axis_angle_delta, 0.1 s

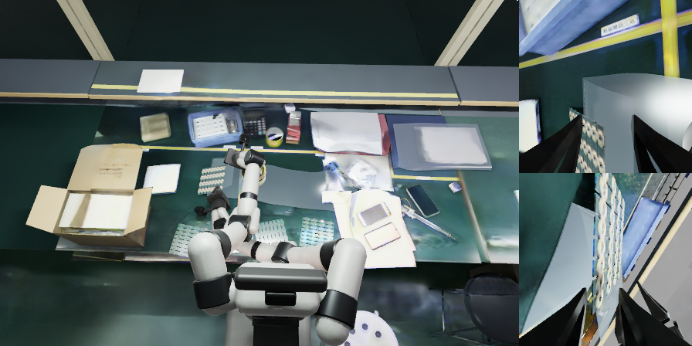R 460 231 59, 91 11 -41, 34 40 85, 31. L 601 185 88, 44 44 -78, -9 -85 -53, 45. Camera -93 33 1268, 47 2 -88, 1 -100 -1

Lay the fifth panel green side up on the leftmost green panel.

right position: 0.3 0.8 -0.3; rotation: 0.33 0.82 -0.47 5.1; gripper: 3.0
left gripper: 4.4
